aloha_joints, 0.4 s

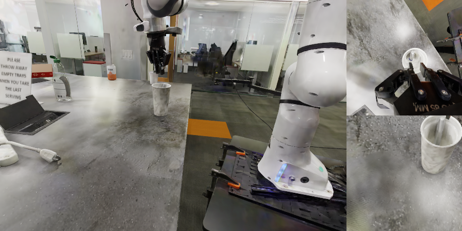R joints 5 2 -11 -114 -10 114 -75, 547 -103 212, -6 -17 -98, -95 32 0, 26. Camera 148 643 358, 36 -84 -39, -91 -42 5
[0.082, 0.039, -0.200, -1.982, -0.170, 1.984, -1.313, 0.29]

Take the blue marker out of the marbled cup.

[0.075, 0.045, -0.214, -2.117, -0.183, 2.157, -1.504, 0.29]
